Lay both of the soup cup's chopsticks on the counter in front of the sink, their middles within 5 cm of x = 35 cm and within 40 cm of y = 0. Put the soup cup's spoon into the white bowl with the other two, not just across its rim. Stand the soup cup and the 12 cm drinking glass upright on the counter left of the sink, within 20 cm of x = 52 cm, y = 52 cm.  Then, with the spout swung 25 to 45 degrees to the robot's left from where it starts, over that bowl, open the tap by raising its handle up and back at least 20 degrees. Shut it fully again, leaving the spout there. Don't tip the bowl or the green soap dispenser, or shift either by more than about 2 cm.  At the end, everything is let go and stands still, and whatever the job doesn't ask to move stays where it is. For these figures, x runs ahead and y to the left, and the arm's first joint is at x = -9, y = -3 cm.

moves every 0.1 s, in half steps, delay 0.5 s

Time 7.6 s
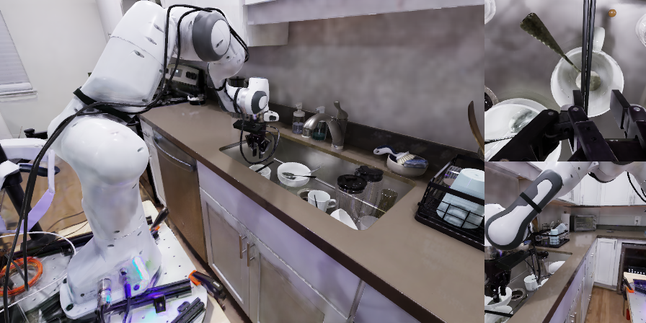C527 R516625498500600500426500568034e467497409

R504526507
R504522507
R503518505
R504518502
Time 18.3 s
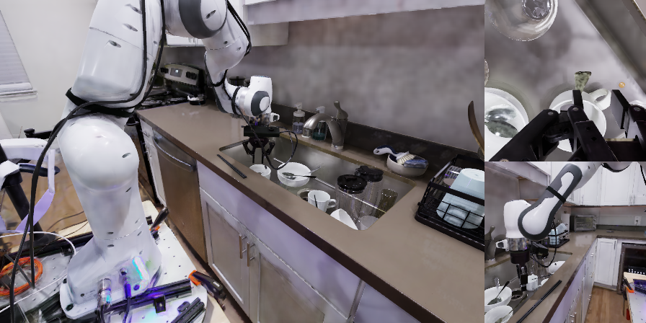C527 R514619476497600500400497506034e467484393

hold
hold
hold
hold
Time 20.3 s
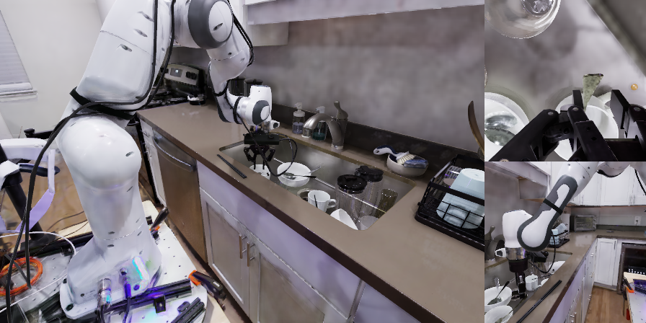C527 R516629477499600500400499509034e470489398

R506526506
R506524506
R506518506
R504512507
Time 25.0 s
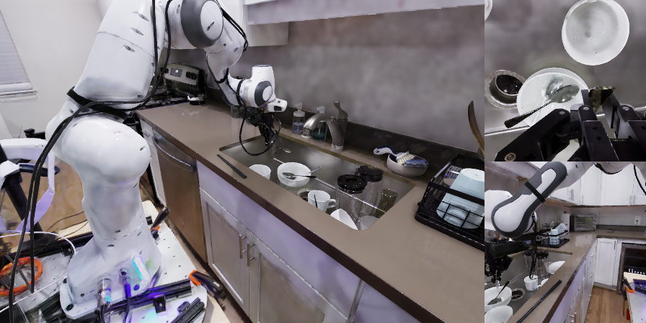C527 R529610500512599512458494590018e463491405

R525542548510556501490
R524542546512556500490
R524544546512556500490
R522546543512558500490
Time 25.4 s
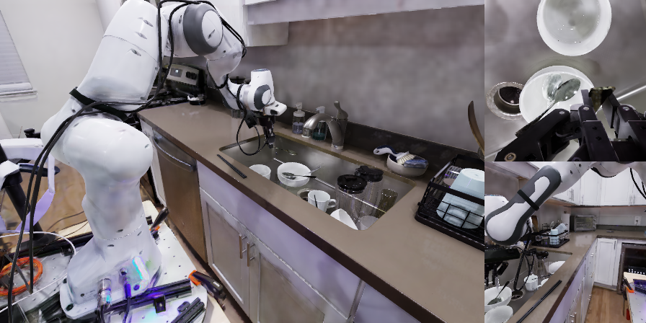C527 R532614506516598513485489598018e462496410

R523546540512558500490
R522556536510548501490
R523562533508540502490
R523570526507526503490
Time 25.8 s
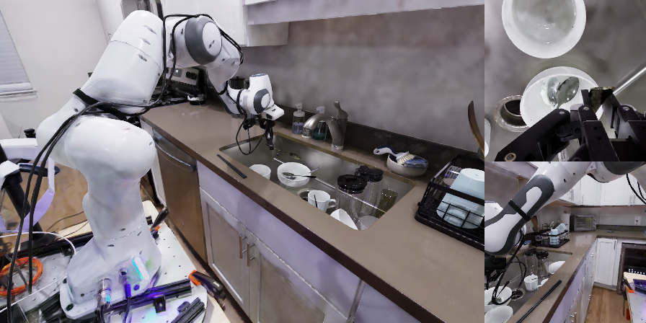C527 R534618511521597513513484598018e461502416

R521572518504516502490
R519566512502508503490
R516552511502506503490
R515542509
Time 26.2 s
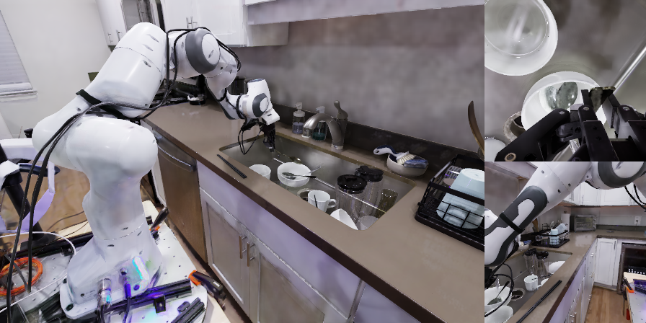C527 R537624516526596512538479590018e459510422

R514536508
R512534504
R512534504
R513534501
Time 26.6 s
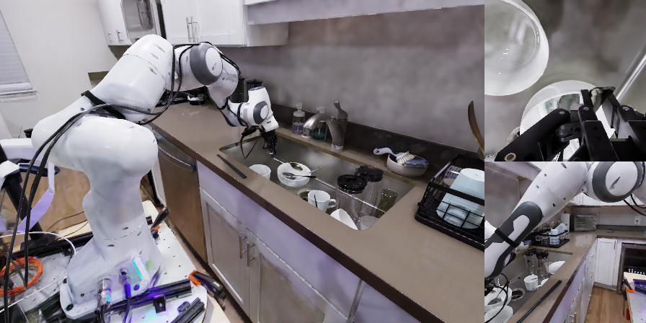C527 R538632518527596510545478587018e460518425

R513534501
R513534501
R511528503
R511522503505502504490
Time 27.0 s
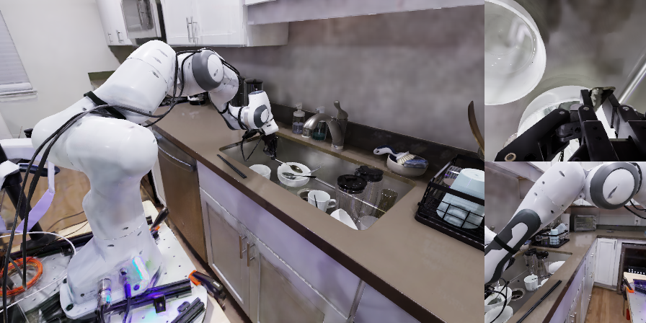C527 R539636519527596510545478586018e460521426

R508516502505502504490
R507514500503502505490
R507514500503502505490
R506514499503502505490
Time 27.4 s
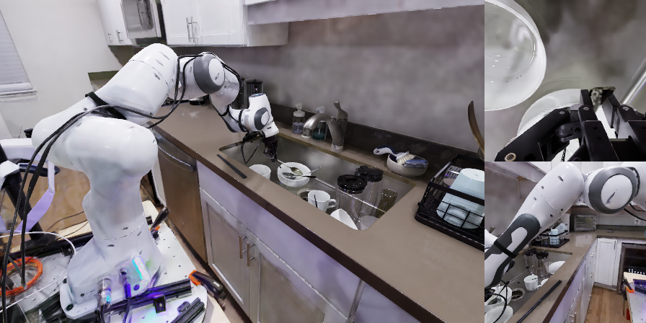C527 R539639519527596510545478587018e461524426

R506514499
R503510501
R499506503
R496502505
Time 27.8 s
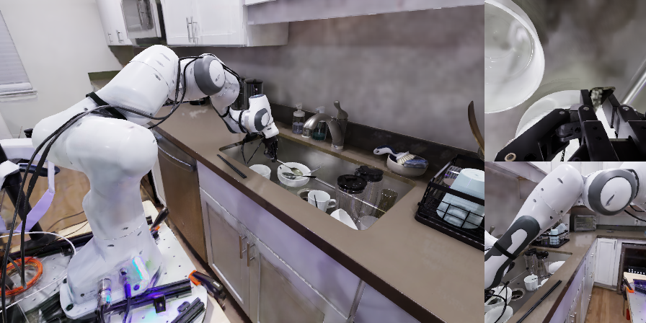C527 R540639519527596510545478586018e461525427

R495500503
R497498502
hold
hold
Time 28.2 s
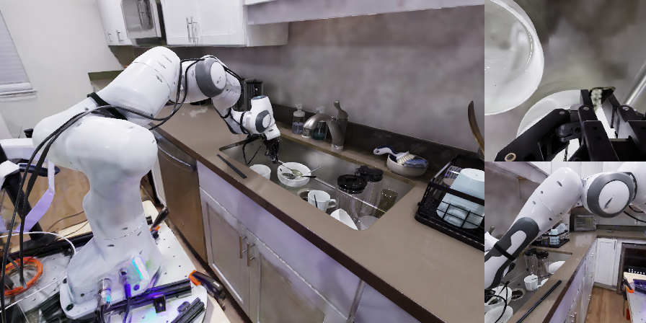C527 R541641519526596511547478585018e462526426

hold
hold
hold
hold
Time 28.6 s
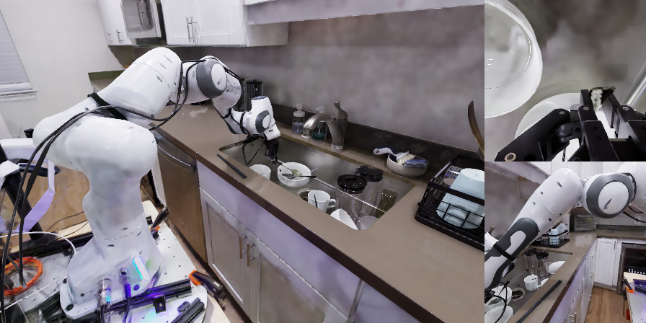C527 R541641520526596511546477586018e462527426

R499498498500500500514
R499498498500500500514
R499498498500500500514
R499498498500500500507
R492478495499492503500
R486456492496482505500
R477438482496470509500
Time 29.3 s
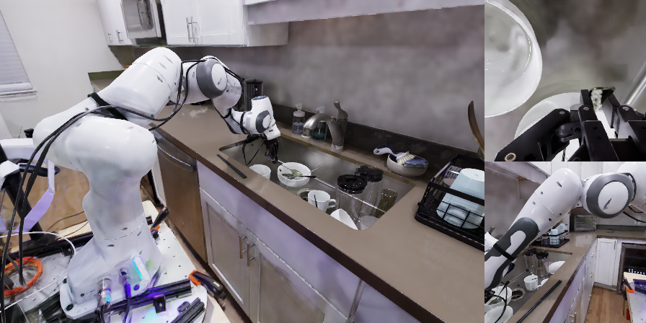C527 R541641520526596511546477586021e462527426

R469426465493462511500
R460432440491458515500
R451442422489454516500
R446460402489454516500
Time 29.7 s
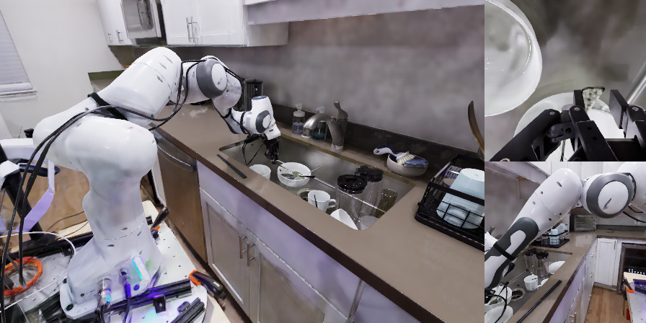C527 R541641520525596512544477587032e463526426

R440476389488454515500
R436486379488456515500
R437492381490458514500
R447492401492468510500
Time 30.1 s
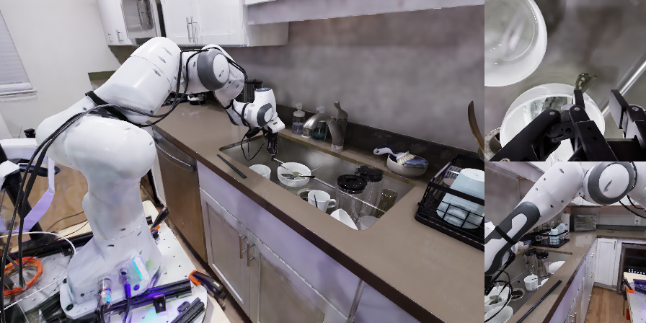C527 R539632519519597516528479594032e465518422

R453496414495472508500
R458500425497474507500
R461504435497476507500
R466504441496480505500
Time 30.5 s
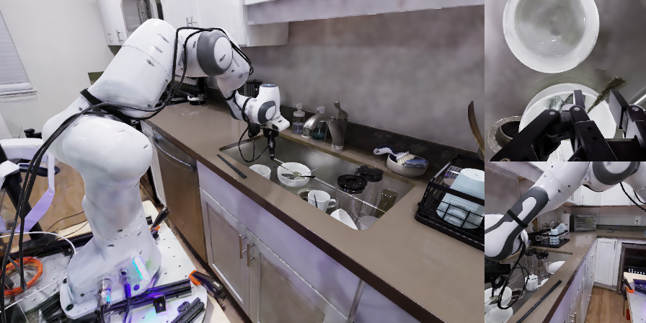C527 R534628507508598515506484599032e468506415

R475500457498486504500
R478502464497488502500
R481504470498488504500
R481508470498488504500
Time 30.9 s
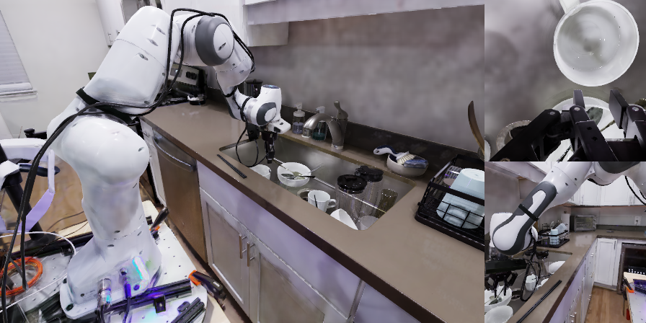C527 R529629497501599514491486599032e469500409

R483508468498488504500
R485510469498488504500
R484508470498490504500
R487506475497494502500
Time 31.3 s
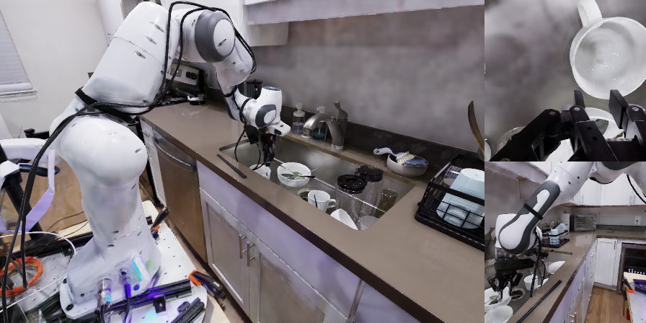C527 R526630493498599513483487598032e470497406

R489502479
R491500482
R492498484
R492498484
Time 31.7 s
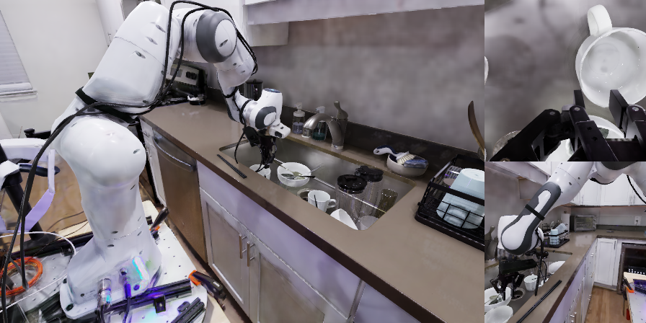C527 R524631490496599513476487596032e471497405

R492498484
R495498484
R497496488
R499496491
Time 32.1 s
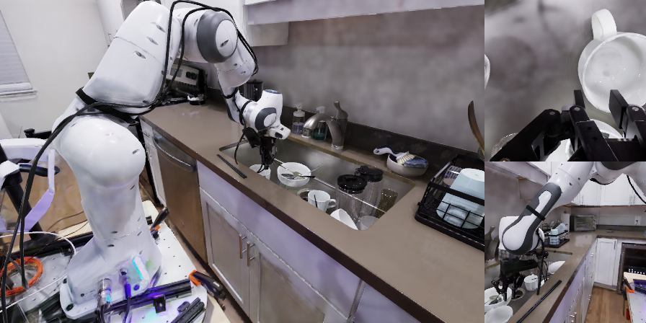C527 R524632490495599512474487596032e471497405

R501498494
R502500496
hold
hold
hold
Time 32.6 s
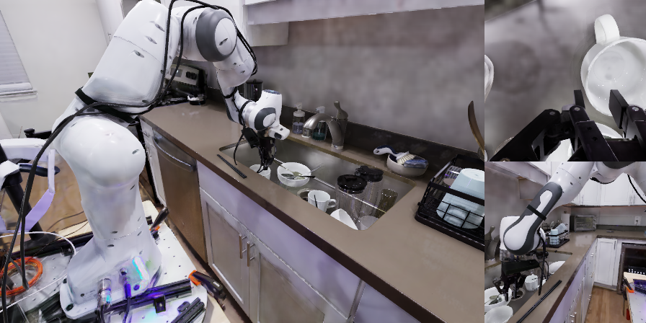C527 R523632488494599512474487596032e471496405

hold
hold
hold
R499524506
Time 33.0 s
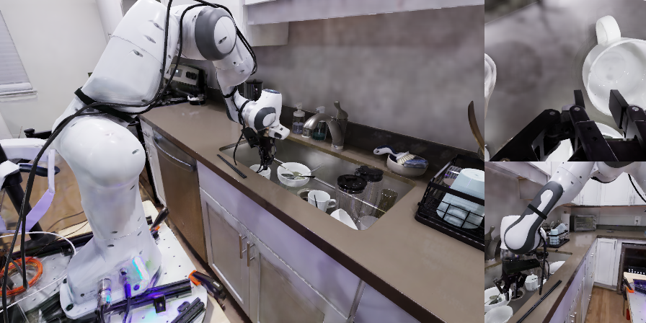C527 R523632487494599511474488596032e471496404

R498546508
R497566511
R498576515
R502572522
R506562525
R510550527
R513542528
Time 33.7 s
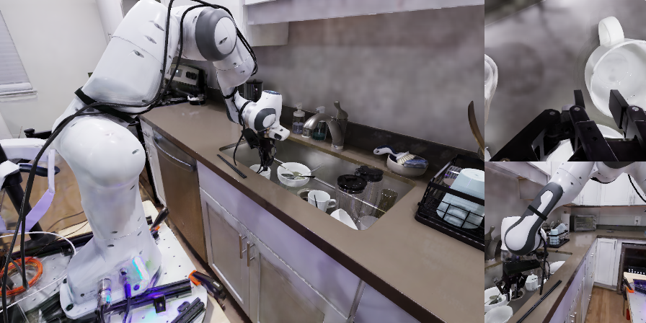C527 R522634487494599511474488596032e471497405

R513536525
R513534525
R512532523
R512534523
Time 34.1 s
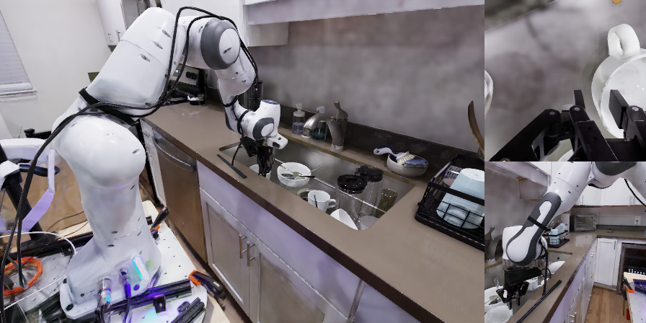C527 R520642486493599510474489596032e473501407

R511532521
R511526521
R513520520
R513516520
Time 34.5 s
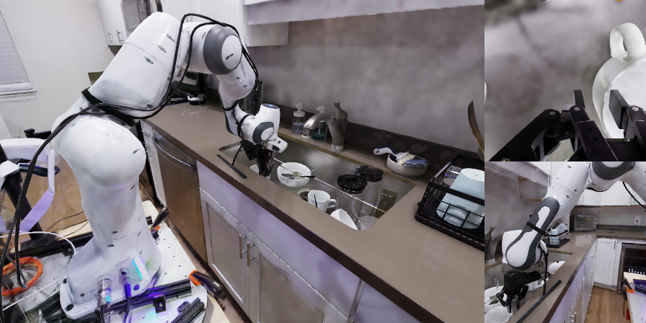C527 R520646487493599510474488596032e474504408

R512514519
R510514515
R506512510
R503506505
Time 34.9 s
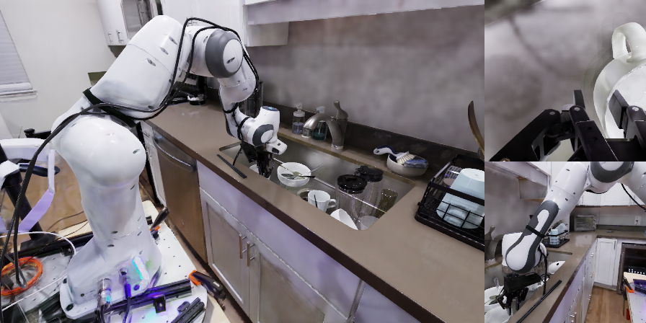C527 R520648487493599510474488596032e475506409

hold
hold
R501496497
R499496498
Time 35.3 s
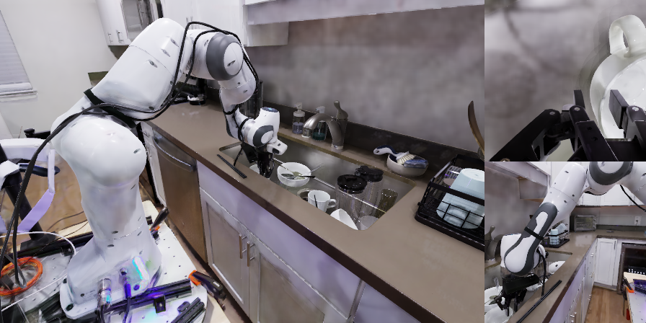C527 R521650489494599511474488596032e475508410

R498498497
R498498497
R498498497
R498498497
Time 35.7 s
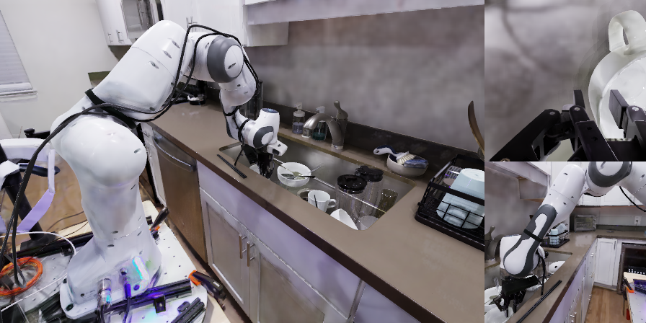C527 R522651490495599511474488596032e475509411

R498498497
R498498497
R498496497500500500468
R498496497500500500468
R498496497500500500471
R498496497500500500481
R498496497500500500491
R498494497500500500494
R498470497500500500494
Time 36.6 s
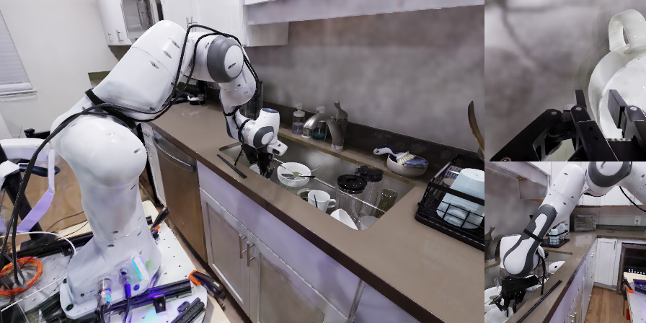C527 R522651490495599511474488596029e475509411

R498444497500500500494
R497400499
R498360501
R496330500
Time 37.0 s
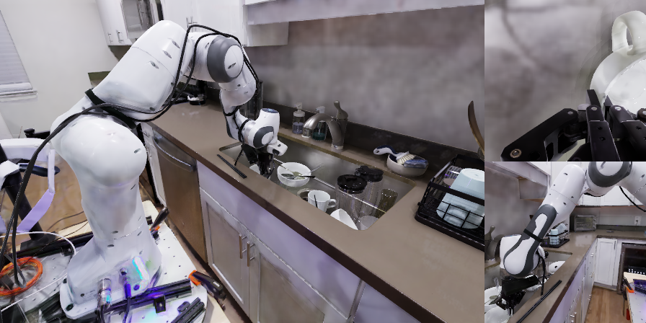C527 R522651490495599511474488596006e475509411

R491316501496500500494
R486314500
R484318501494498499494
R475328509493498497494
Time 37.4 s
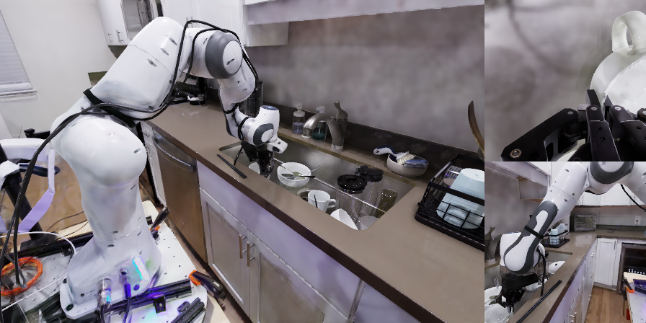C527 R522648490495599511474488596006e474507410

R471336518492500495494
R457372537493500497494
R450406555
R448434571
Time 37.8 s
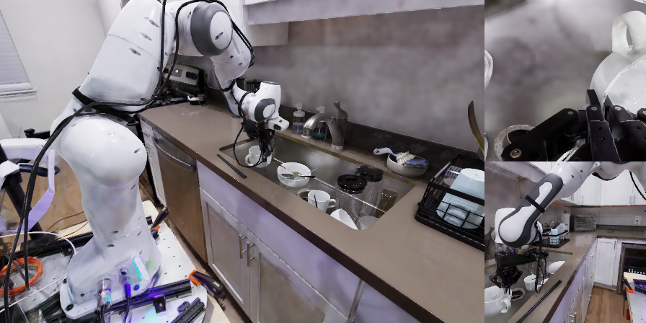C527 R522622491496599510474489596006e468493404

R466460559
R468476565
R466484573
R459490585
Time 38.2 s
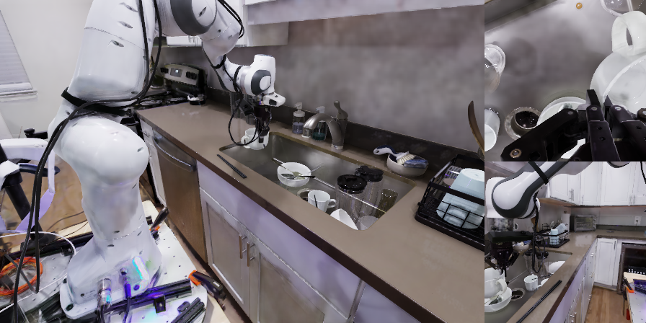C527 R517600494498600507474492596006e460484399

R466492578
R462494583
R460492587
R454492595
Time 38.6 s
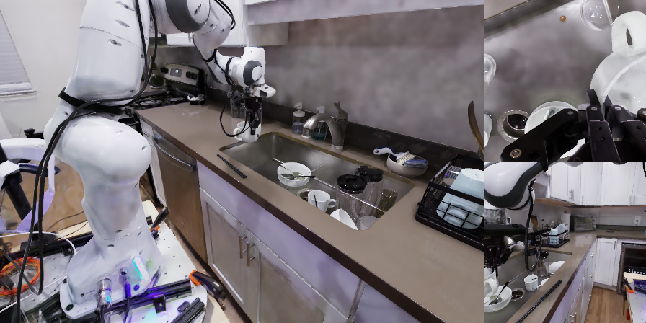C527 R509595501498600506474493596006e457483400

R465490583
R462492586
R460496587
R459496589
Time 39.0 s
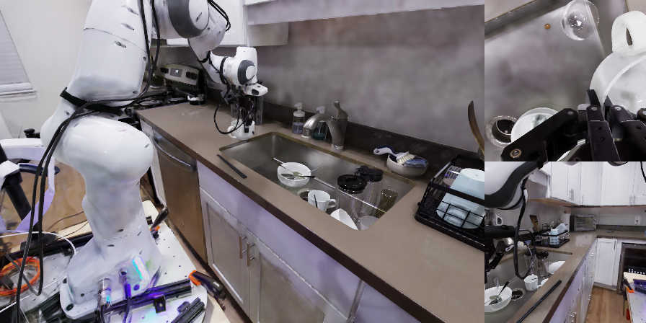C527 R502595509498600506474494596006e455485404

R470496576
R476506567
R484512557
R487516551
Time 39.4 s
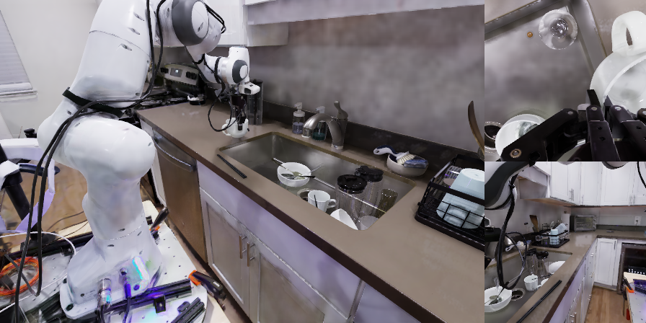C527 R495595518499600506474494596006e454489409

R490512544
R493510538
R495508534
R499506532
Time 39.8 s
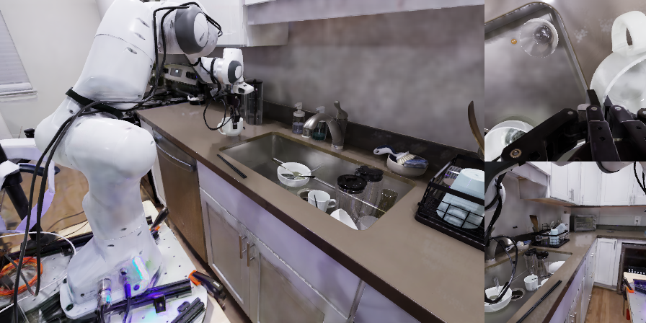C527 R489597526499600506473494596006e453493414

R499506532
R499508532
R497508533
R499504532
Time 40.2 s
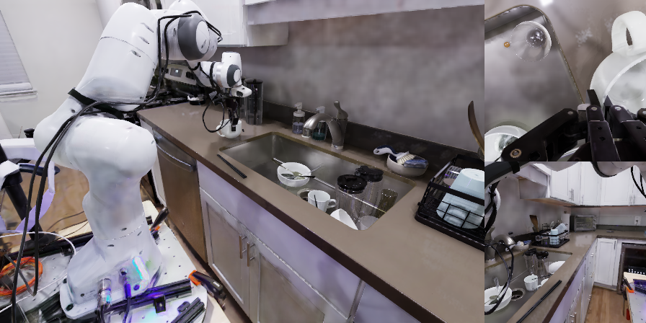C527 R487601528499600505474494596006e453497416

R499502529
R499502529
R498502527
R500502526
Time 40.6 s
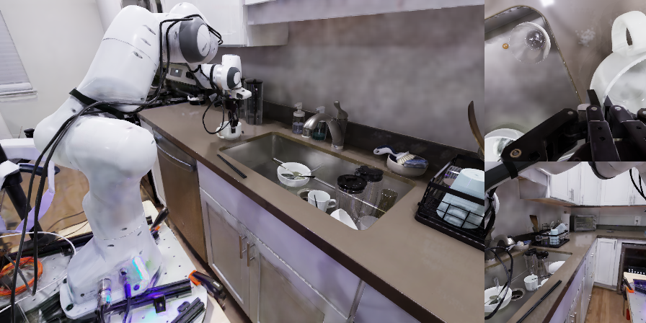C527 R487603529498600505474495596006e453498417

R500502526
R499502524
R499502517
R499500510
hold
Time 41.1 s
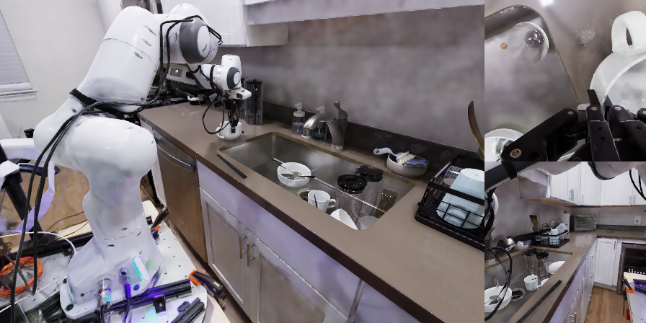C527 R487603530498600505474495596006e453499418

hold
R500500496
R499500494
R499500494
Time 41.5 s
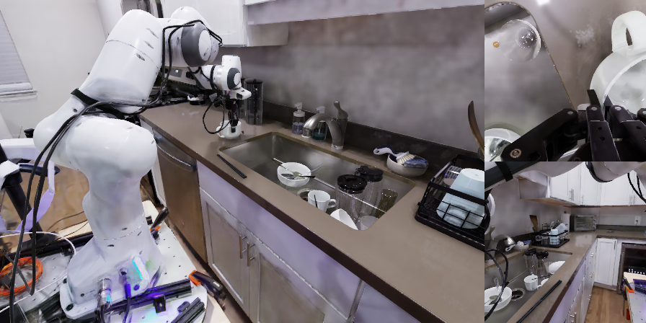C527 R487603533498600507473493596006e453501419

R499500494
R499500494
R499500494
R499500494
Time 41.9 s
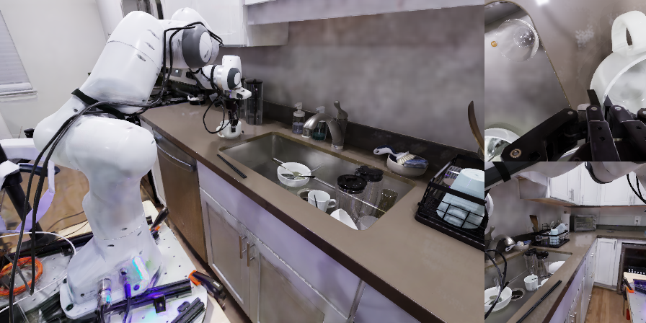C527 R487603533498600507473493596006e453502420

R499500494
R499500494500500500528
R499500494500500500528
R499500494500500500527
R500498496500500500517
R500474493499496498508
R500450493497494499500
R510420475493484497500
R521398458492476495500
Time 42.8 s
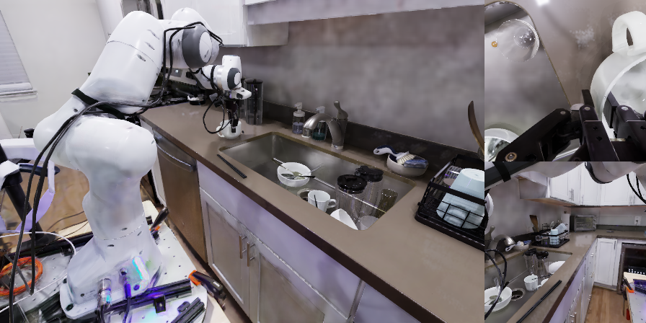C527 R487603533498600507473493596016e453502420

R536424440492476495500
R547458424492478495500
R549496413492478495500
R536512430495484496500
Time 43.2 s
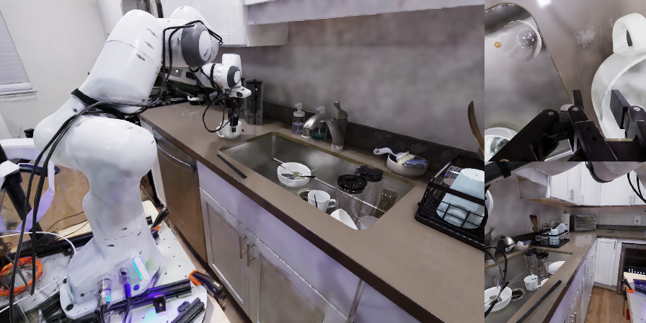C527 R487601532498600505473494596034e453500419

R534518429495484496500
R535514431499482494500
R541514422499480494500
R534508441500484493500
